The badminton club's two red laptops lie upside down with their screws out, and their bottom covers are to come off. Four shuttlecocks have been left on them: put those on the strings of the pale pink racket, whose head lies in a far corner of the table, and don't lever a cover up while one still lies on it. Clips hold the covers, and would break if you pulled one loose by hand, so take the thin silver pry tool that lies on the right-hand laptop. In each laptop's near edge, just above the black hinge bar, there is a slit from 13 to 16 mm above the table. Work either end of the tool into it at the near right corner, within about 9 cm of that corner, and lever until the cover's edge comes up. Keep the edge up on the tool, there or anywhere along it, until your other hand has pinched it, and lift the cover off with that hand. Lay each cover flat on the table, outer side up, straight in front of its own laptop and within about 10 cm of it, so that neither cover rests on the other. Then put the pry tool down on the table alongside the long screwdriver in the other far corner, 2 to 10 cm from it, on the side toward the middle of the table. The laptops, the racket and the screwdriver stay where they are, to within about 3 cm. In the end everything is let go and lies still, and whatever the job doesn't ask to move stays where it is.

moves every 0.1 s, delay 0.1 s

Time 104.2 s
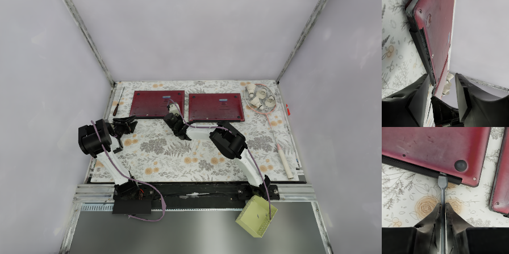C559 R473737401479554582596494528006 L412730402523529593499405530039

R493471517508503510495 L500497508505502501500
R493469517509503511495 L500494507504502500500
R493466517511503511495 L500493506504502500500
R493463517512503512495 L500495506503502500500
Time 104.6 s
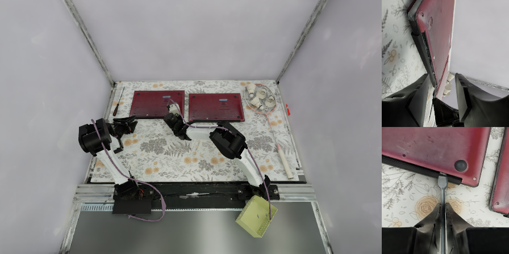C559 R473738401479554582596494528006 L412731403523528593499404529039

R493462518513503511495 L501495506503502500500
R493461518512503511495 L501496505503502500500
R493461518511504511495 L501498502
R493461518511504511495
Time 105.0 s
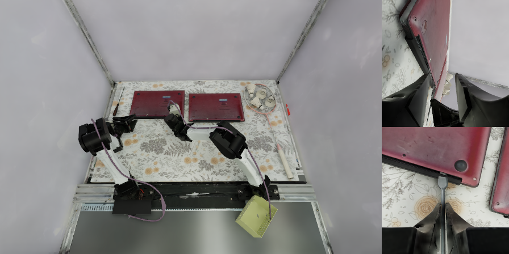C559 R473738401478552583595494529006 L412730404524525594499403526039

R493461518511504511495
R493461518511504511495
R493461517510504511495
R493461517510504511495
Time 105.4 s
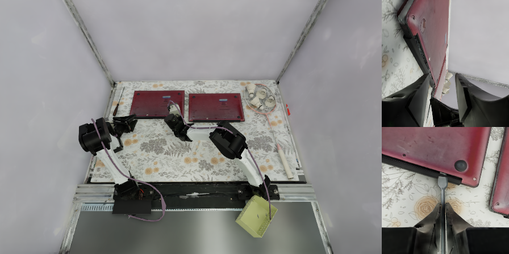C559 R473738401478552583595493529006 L412729404525525594499403526039

R493461517510504511495
R493461517510504511495
R493462517510504511495
R493462517510504511495
R493463516510504511495
R493468511508503509495
R492471508507502508495
